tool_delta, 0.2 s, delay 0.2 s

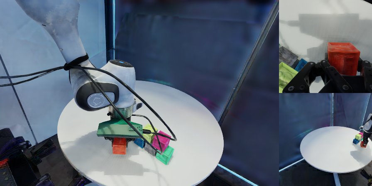R -41 445 365, 0 100 1, -100 0 -1, 54. Camera 509, 4 47 88, 100 -9 0

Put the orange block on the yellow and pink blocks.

R490439380499501453459
